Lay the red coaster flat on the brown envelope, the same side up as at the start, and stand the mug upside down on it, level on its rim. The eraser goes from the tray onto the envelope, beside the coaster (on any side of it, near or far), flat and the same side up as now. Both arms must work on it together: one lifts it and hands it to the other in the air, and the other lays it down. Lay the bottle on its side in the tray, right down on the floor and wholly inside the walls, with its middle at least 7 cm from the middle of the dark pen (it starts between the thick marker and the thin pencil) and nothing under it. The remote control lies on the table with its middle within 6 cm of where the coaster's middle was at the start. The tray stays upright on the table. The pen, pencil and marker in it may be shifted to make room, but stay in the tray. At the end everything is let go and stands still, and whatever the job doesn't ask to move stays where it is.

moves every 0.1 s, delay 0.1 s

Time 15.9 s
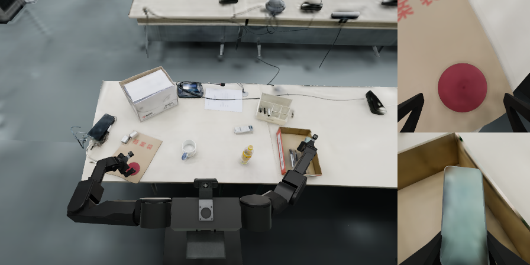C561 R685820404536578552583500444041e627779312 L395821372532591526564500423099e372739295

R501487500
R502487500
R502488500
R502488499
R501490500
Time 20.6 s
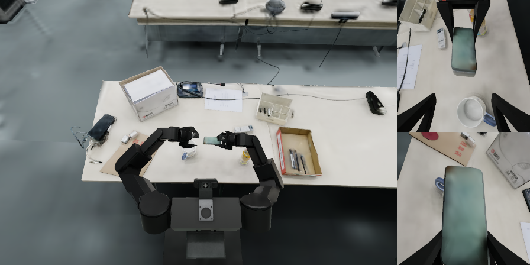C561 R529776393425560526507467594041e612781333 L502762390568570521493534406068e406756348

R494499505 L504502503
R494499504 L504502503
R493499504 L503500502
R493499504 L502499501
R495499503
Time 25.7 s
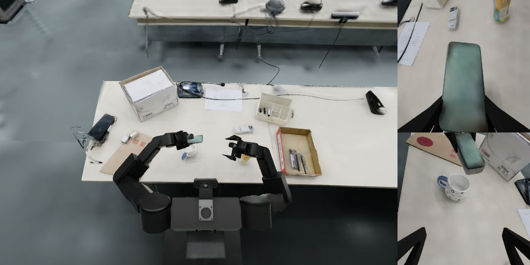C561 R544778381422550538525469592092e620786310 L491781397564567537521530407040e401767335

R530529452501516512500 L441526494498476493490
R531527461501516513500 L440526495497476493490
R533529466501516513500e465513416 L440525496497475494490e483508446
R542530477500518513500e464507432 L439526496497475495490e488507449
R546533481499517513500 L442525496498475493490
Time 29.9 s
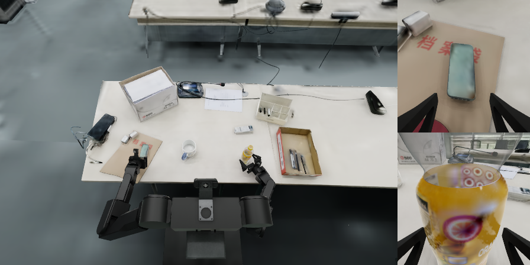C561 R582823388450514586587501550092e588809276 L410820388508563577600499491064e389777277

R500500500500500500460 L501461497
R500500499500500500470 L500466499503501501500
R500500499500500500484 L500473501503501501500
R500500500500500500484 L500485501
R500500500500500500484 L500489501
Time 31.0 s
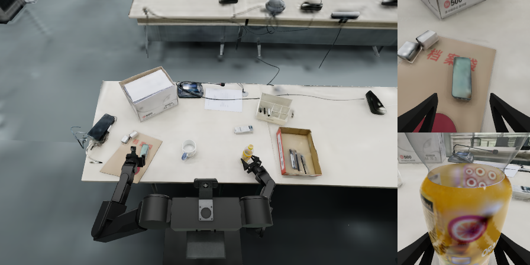C561 R582822388450516585587503550065e588809276 L410807387507562578600500491064e386773275

R502463501505500499490
R502468501504500499490
R502473501503500499490
R502474502504501498490
R503477502504501498490
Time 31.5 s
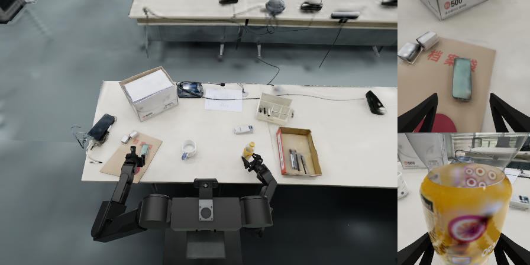C561 R581813388450516585586503551065e587809276 L410807387507562578600500491064e386772275

R502478502504500499490
R502481502
R503481502503501499490
R503481502503501499490
R503480502503500498490
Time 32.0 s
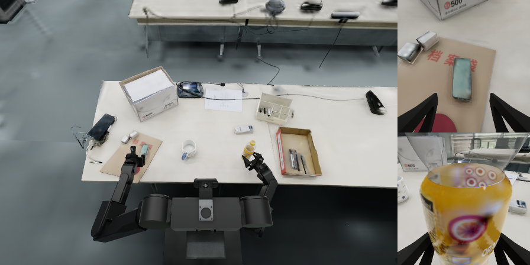C561 R581808388450516585586503550065e587809276 L410807387507562578600500491064e386772275

R503484502503500498490
R502486502503500498490
R503489501503500498490
R503489501503500499490
R503490501503500499490
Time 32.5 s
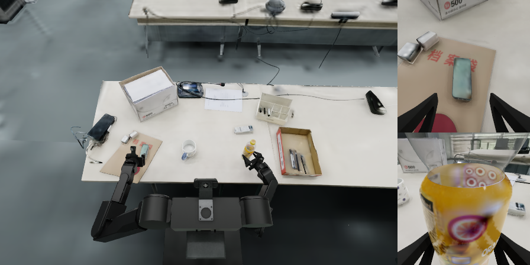C561 R581806388450515585587503550065e587809276 L410807387507562578600500491064e386772275

R503490501
R503492501
R503494501
R503496501
R502498500
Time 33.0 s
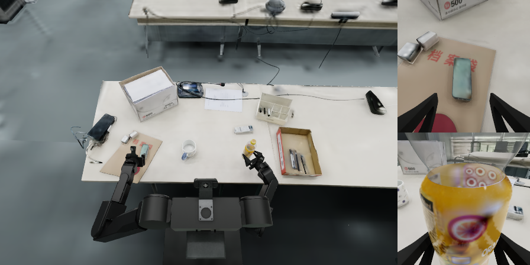C561 R581804388450514586587501550065e588809276 L410807387507562578600500491064e386772275

hold
hold
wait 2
R505499501499500498490
R510498503498501497490
R524495507496501493490
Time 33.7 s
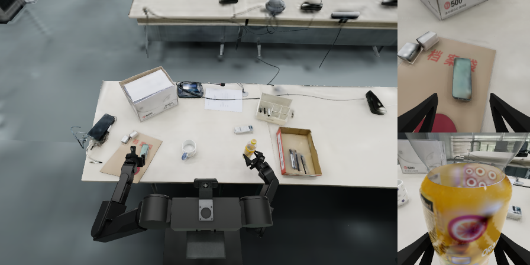C561 R583804389451516586587500550065e590808277 L410807387507562578600500491064e386772275

R534493509495502491490
R551492514493503486490
R559495515490504485490
R565496517488505484490
R565497517488505483490
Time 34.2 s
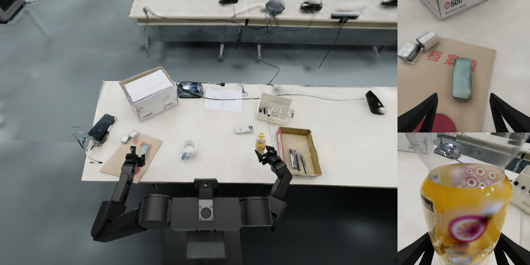C561 R604798394460535585587486547065e607801283 L410807387507562578600500491064e386772275

R564499517488504483490
R566502517487504483490
R567505516487505484490
R567506516487506484490
R566510515487505485490
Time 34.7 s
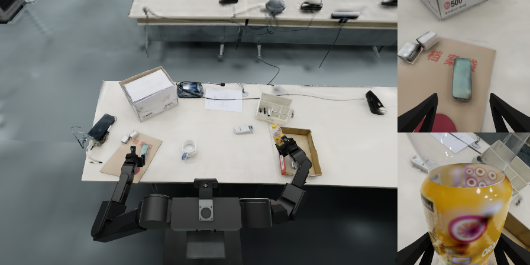C561 R636794402482559579583466545065e628783295 L410807387507562578600500491064e386772275

R566511515487505485490
R568514513486506485490
R567516512486506485490
R560522509486506486490
R554526506487506486490
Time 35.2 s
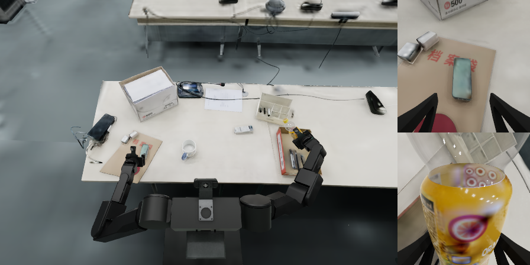C561 R668796411508574567572450547065e639763309 L410807387507562578600500491064e386772275

R539536501487504487490
R529542498486504489490
R514550495487503490490
R499554497488502492490
R490555497487499491490
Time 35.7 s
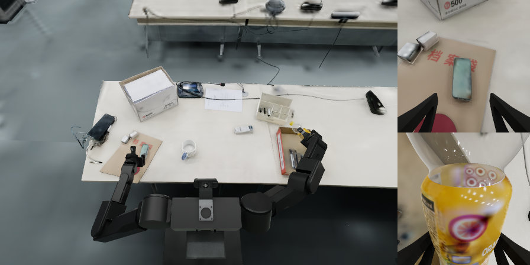C561 R686809413533579552560440553065e638752323 L410807387507562578600500491064e386772275

R492554495487500491490
R497542495489501491490
R497534495490501492490
R496525497492500495490
R495522497494500497490
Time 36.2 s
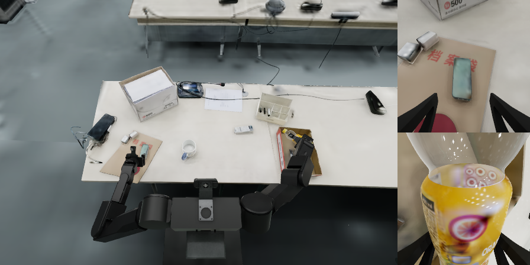C561 R686824412544580541552440561065e633755330 L410807387507562578600500491064e386772275

R496515498496501498490
R495512497497500499490
R495509499
R495508498
R495509498
R495508498
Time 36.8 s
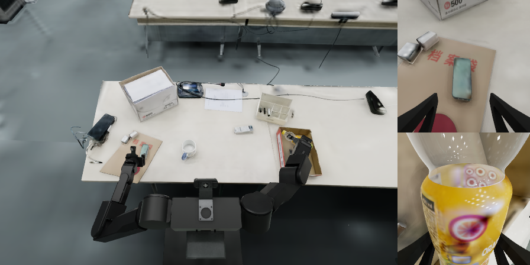C561 R686827411546580538551440562065e631756332 L410807387507562578600500491064e386772275

R495507499
R496506499
R498505499
R500503498
R500502498
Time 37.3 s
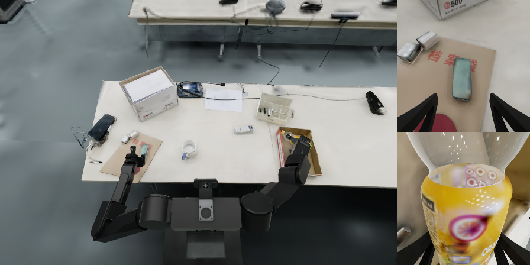C561 R684828412546580538550441563065e631756333 L410807387507562578600500491064e386772275

hold
hold
hold
hold
hold
R501499500500500500514
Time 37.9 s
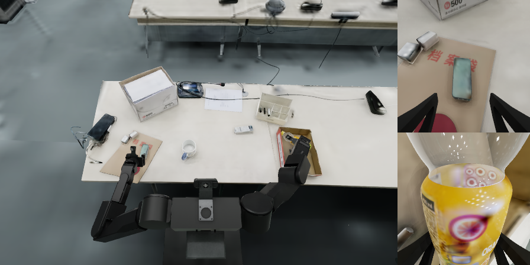C561 R684829412546580538550441564065e631756333 L410807387507562578600500491064e386772275

R501499500500500500514
R501499500500500500512
hold
hold
hold
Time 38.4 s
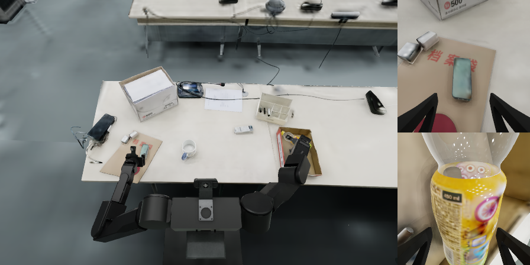C561 R684829412546580538550441564077e631756332 L410807387507562578600500491064e386772275

hold
R498496497
R495492495
R489477494
R486465490
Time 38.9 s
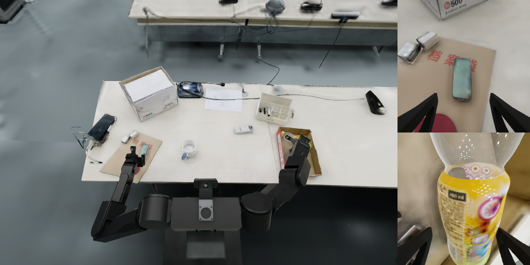C561 R682828409546582535552444564077e632758329 L410807387507562578600500491064e386772275

R480455490504499498500
R473451493506500500500
R456459494510505504500
R446468490513512506500
R432481493515515509500
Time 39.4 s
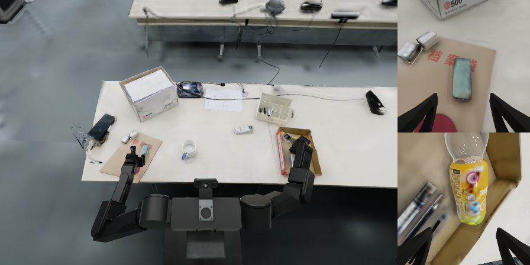C561 R671812400547582532561443555077e634769311 L410807387507562578600500491064e386772275

R421489497515515512500
R425488505516517513500
R433485510517518512500
R433491517516519512500
R434494522516520512500
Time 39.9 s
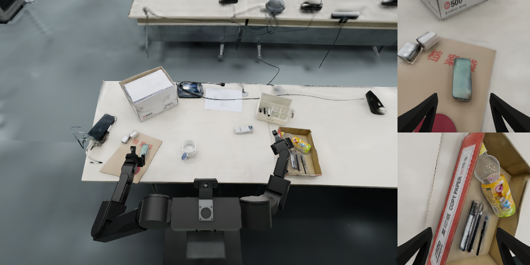C561 R639809399543583534584449517077e612793309 L410807387507562578600500491064e386772275

R432496529516520514500
R434493532516521514500
R434496535515521514500
R434500537515520514500
R433505539513519514500
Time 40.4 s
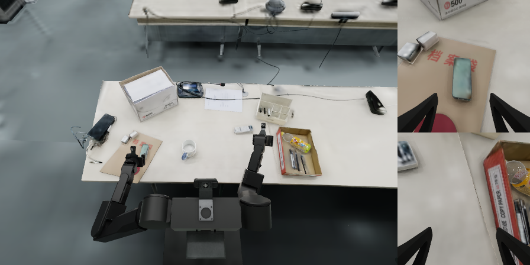C561 R608808413541582539589473464077e576802323 L410807387507562578600500491064e386772275

R433509537511519515500e432488531
R436511537511518515500
R442513535510518514500
R466511520504509508500e484488516 Le499499500
R473516519502506507500e498489514
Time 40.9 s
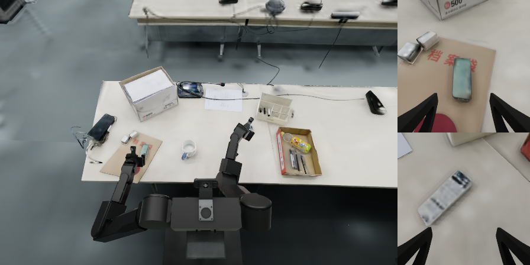C561 R583811429537582543576500435077e552797336 L410807387507562578600500491064e386772275

R483517522505511505500
R486525523502508505500
R486522523501504505500
R490520513499501504500e511491512
R496518505498500502500e516497507
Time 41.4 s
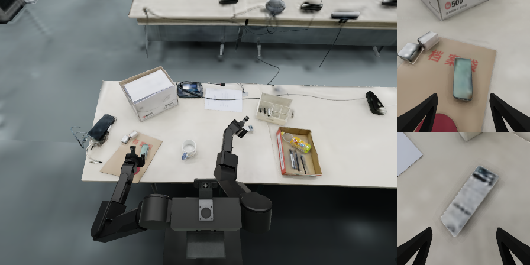C561 R576819439536582544566511426077e550791343 L410807387507562578600500491064e386772275

R508506503499499497500
R511503500
R505500500
hold
R502500500
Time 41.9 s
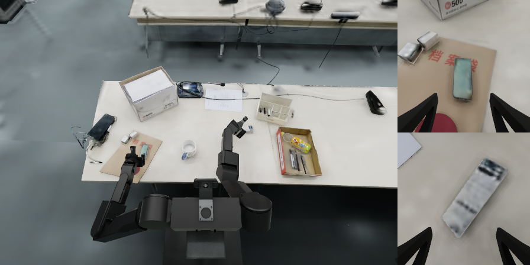C561 R576822440535583544566511426077e553790345 L410807387507562578600500491064e386772275

R502500500
R502500500
R503500500
R502500500
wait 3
R502504501
R504507503
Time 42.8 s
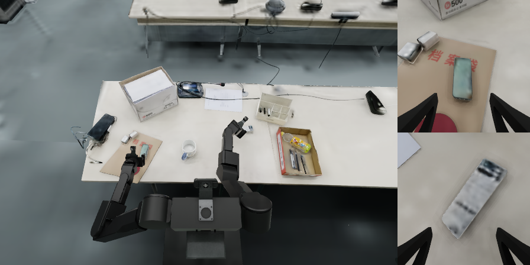C561 R576823440535583544566511426077e554789345 L410807387507562578600500491064e386772275

R511516506500501500500
R515521511500502500500
R515522512e520486516
R511522511e520484517
R510516507498499498500
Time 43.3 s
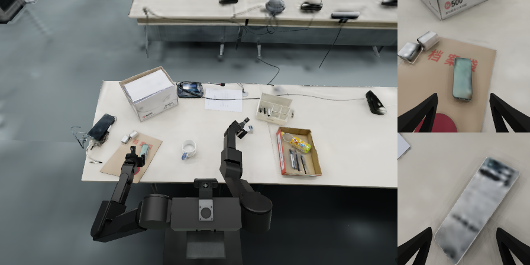C561 R581831444536582544565512425077e558787349 L410807387507562578600500491064e386772275

R504512504
R500507501
R500505499
R501503499499501500460
R501503498499501500460
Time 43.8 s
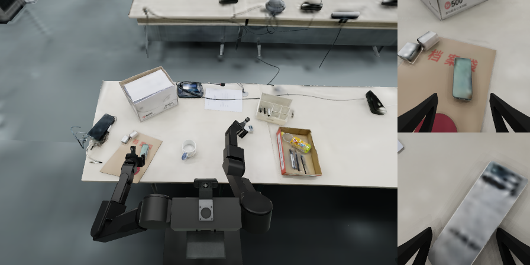C561 R583834446536582544566510425071e562784352 L410807387507562578600500491064e386772275

R501503498499501501472
R501502498500501501486
R501501499500500500487
R500500500500500500487
R501494499
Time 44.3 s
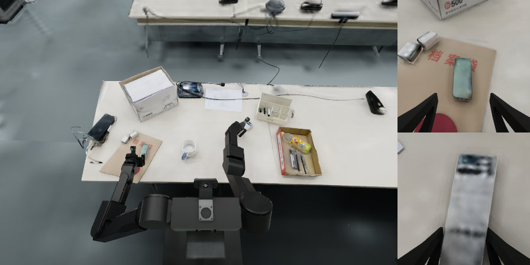C561 R583834446537582543565511425050e562783352 L410807387507562578600500491064e386772275

R500488500
R500475501
R500463503
R499462507505500498490
R498469508505499498490e505499501
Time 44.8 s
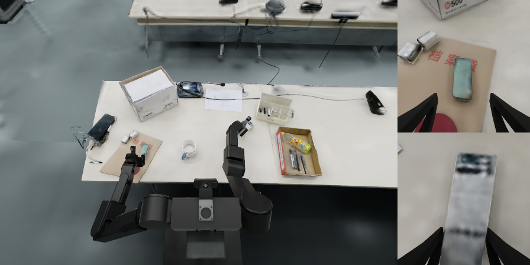C561 R584827445536584541564509424050e562784351 L410807387507562578600500491064e386772275

R496482505503499498490e505499501
R500489504502499497490
R504494502
R503494502
R501494502
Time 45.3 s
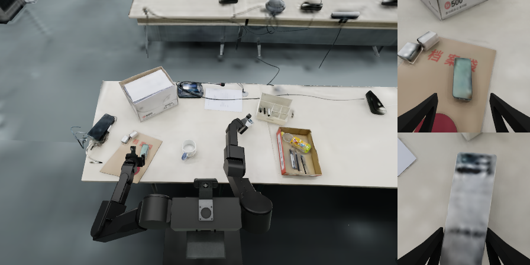C561 R582824445535584541565510424050e563784352 L410807387507562578600500491064e386772275

R501494502
R501495502
R501496502
R501498501
hold
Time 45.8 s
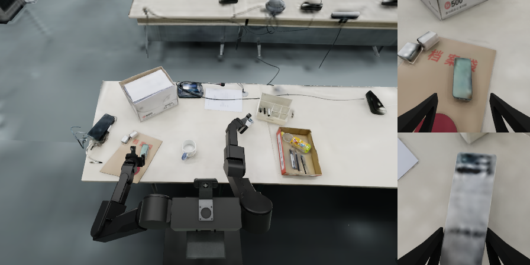C561 R582823446536583542565510425050e563784352 L410807387507562578600500491064e386772275

hold
hold
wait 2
R498500497500497500490
R495500494500494500490
R489501485501487500490
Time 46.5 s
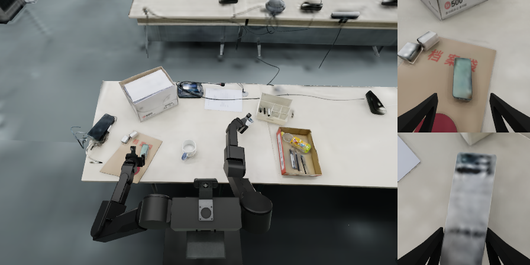C561 R582822445534583544568510427050e564787348 L410807387507562578600500491064e386772275

R485501479501482500490
R481499470502476499490
R477496467502470499490e529531453
R475492465503468500490e534525454
R477491464503467498490
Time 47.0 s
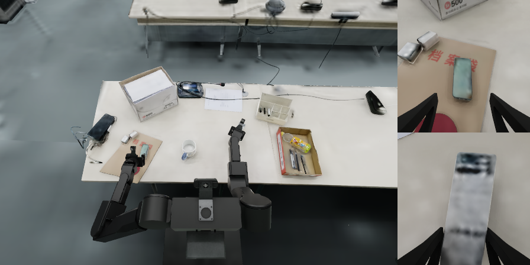C561 R571825432513584552592510462050e571799332 L410807387507562578600500491064e386772275

R473492464503467501490
R471494463503467500490
R475498463502469500490
R476500464501469500490
R478505468501472500490
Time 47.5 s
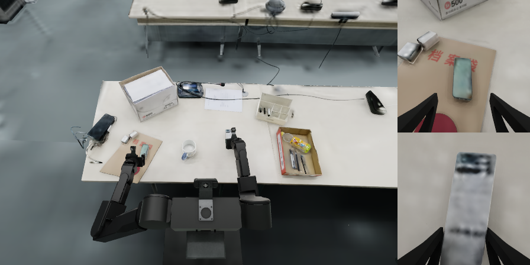C561 R555824412476582551596511527050e587804314 L410807387507562578600500491064e386772275

R480509471500475499490
R488520482499486500490
R496527493500495500490
R500526497e504499497
R503525495496500500490
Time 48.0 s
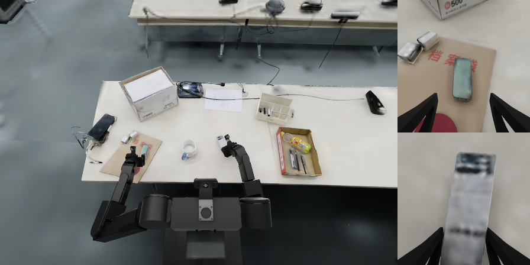C561 R549830405465581547586509549050e594804310 L410807387507562578600500491064e386772275

R503515497497500500490
R501508499
R500505499
R500505499
R500505499
R500505499
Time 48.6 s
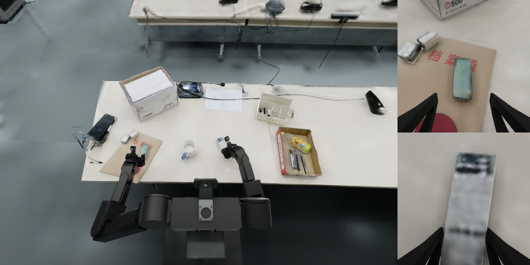C561 R550833404466582546587509549050e595803309 L410807387507562578600500491064e386772275

R500503500
hold
hold
hold
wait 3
R499502499499501500527
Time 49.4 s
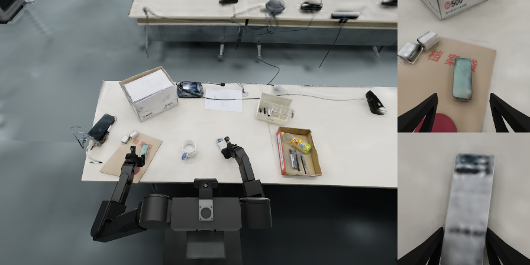C561 R550834404465582545587510549049e595803309 L410807387507562578600500491064e386772275

R499502499499501500527
R499500500500500500521
R498497501
R499497501
R499498500
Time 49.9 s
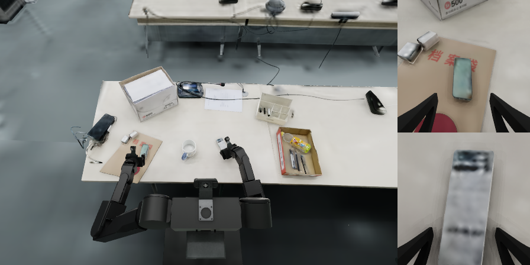C561 R550835404465583544587510548075e595803309 L410807387507562578600500491064e386772275

R499497500
R499493499
R500487499
R501473498
R503462497
R493455499503497500468
R483454501504494498468
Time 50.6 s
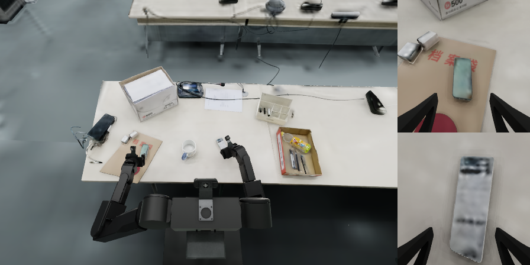C561 R550826401465584541586512549063e594803312 L410807387507562578600500491064e386772275

R462455508504490498480
R443457510504486498500e489487543
R431462510503484498500e484483549
R437465508503484495500
R441471509502486497500
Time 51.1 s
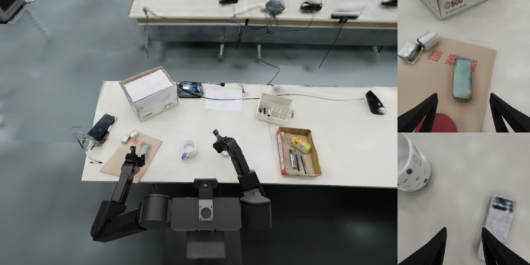C561 R530809404463585537576505564042e590798325 L410807387507562578600500491064e386772275

R442478508501487498500e478479543
R452492509500490497500e485477538
R460499511500491495500
R469511510499495497500
R472517509499496499500
